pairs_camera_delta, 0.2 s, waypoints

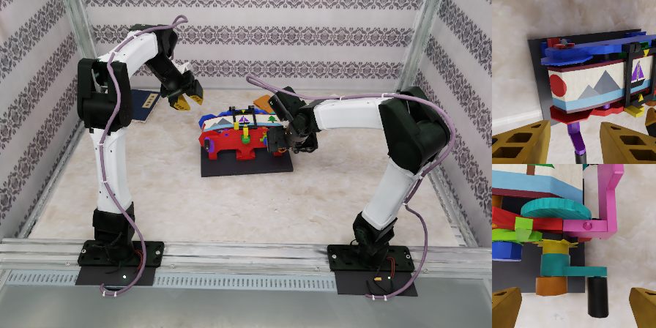R 124 -56 1097, -3 17 98, 99 -9 5, 78. L -151 -172 1108, 47 55 69, 88 -33 -34, 33. Camera 820, 0 -73 -69

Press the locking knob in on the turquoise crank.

R: position x=+1 y=+0 z=+6 rotation rx=+0.1 ry=+0.2 rz=-0.2 grip=+1 | L: position x=+1 y=-1 z=+0 rotation rx=+0.4 ry=-0.4 rz=-0.1 grip=+1
